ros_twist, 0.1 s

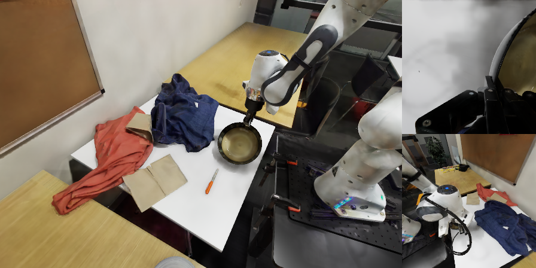R 348 -229 135, -3 -2 -100, 25 97 -3, 4. Camera 408 506 719, 15 -71 -69, -96 -28 8

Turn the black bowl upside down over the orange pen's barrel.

twist: {linear: {x: 0.025, y: 0.080, z: 0.055}, angular: {x: -0.64, y: 0.14, z: 0.02}}
gripper: {position: 0.000}
